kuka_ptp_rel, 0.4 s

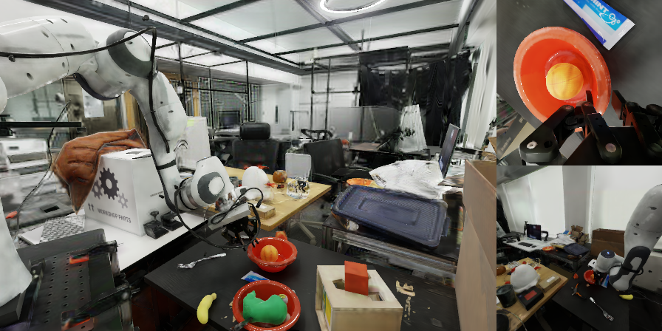R joints 35 63 -24 -110 -3 183 -26, 617 74 73, 31 -24 -92, -74 55 -39, 32. Camera 164 -550 536, 58 79 -22, 80 -59 -2

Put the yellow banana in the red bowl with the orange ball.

PTP_REL {A1 0.02, A2 -0.07, A3 0.01, A4 0.10, A5 0.28, A6 -0.29, A7 -0.02}
GRIP(35.8)
